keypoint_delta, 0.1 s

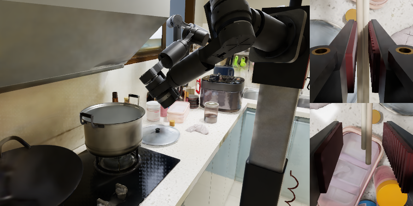R 131 305 1269, 2 99 -14, -100 1 -7, 36. L 132 338 1181, -3 90 43, 100 0 7, 9. Camera 529, 0 31 95, 100 0 0

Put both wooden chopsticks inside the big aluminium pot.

R500487500504500500495500500 L499492500493500500510500501
